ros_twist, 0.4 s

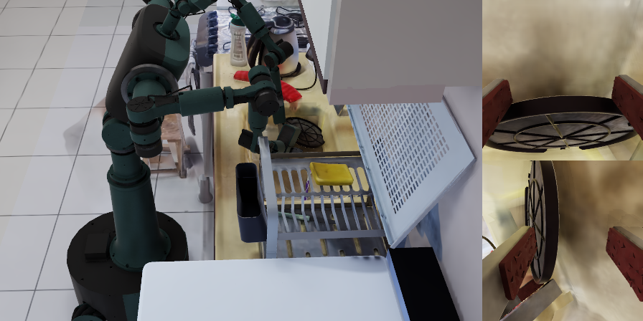R 646 -50 -44, 41 72 -56, -42 -40 -82, 45. L 612 55 -32, 15 0 -99, 1 100 1, 65. Base. Head 20 49. Camera 371 -1679 1270, 4 76 -64, 100 -6 0

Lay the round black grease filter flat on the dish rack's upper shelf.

right_twist: {linear: {x: 0.027, y: 0.043, z: -0.004}, angular: {x: 0.04, y: -0.02, z: -0.01}}
right_gripper: {position: 0.045}
left_twist: {linear: {x: 0.007, y: 0.000, z: 0.002}, angular: {x: -0.01, y: -0.02, z: 0.02}}
left_gripper: {position: 0.065}
cmd_vel: {linear: {x: 0.000, y: 0.000}, angular: {z: 0.000}}
head: {pan: 0.00, tilt: 0.00}
